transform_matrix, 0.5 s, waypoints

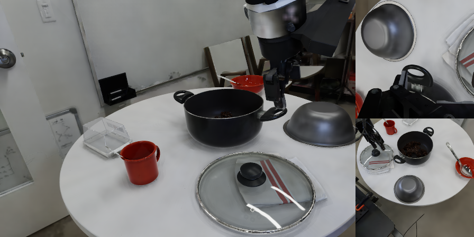R 417 11 194, -1 -43 -90, -3 90 -43, 85. Camera 233 527 398, 65 -63 -42, -73 -68 -12
matrix: -0.999 -0.031 -0.008 0.417 -0.024 0.905 -0.425 0.011 0.021 -0.425 -0.905 0.194; gripper: 0.085

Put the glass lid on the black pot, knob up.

matrix: -0.998 -0.055 -0.038 0.437 -0.053 0.997 -0.048 0.141 0.041 -0.046 -0.998 0.125; gripper: 0.084
